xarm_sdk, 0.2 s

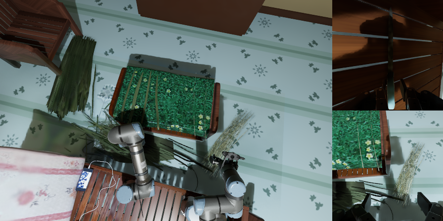R 372 -293 625, 46 1 -89, 1 -100 -1, 88. L 644 340 23, 61 5 -79, 79 7 61, 30. Camera 238 12 1696, 30 8 -95, 24 -97 0
right.set_servo_cartesian([372.4, -293.3, 624.8, -179.2, -27.4, 0.0])
right.set_gripper_position(850)
left.set_servo_cartesian([644.0, 340.4, 23.4, 142.4, 0.2, 94.7])
left.set_gripper_position(291)

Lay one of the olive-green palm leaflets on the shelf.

left.set_servo_cartesian([644.1, 341.4, 26.0, 142.1, 0.2, 94.6])
left.set_gripper_position(292)
